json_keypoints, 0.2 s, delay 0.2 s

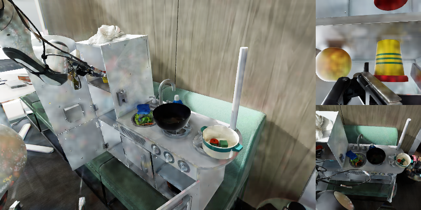R 802 -50 615, 56 -73 -40, 79 61 0, 68. Camera -162 -318 880, 90 -2 -43, -3 -100 0
{"arm": {"points": [735.2, 37.8, 662.7, 766.9, -76.5, 615.1, 836.9, -23.0, 614.7]}}

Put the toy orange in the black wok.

{"arm": {"points": [715.3, 68.6, 680.3, 741.7, -45.5, 629.3, 815.0, 2.8, 634.9]}}
